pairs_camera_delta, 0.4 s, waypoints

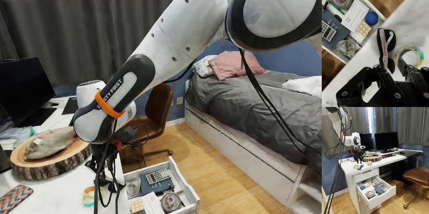R -205 247 594, 2 93 37, -45 34 -82, 36. Camera 524, -2 -92 -39

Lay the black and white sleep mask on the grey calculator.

position x=+1 y=+38 z=+22 rotation rx=+1.1 ry=-3.0 rz=-1.3 grip=+1
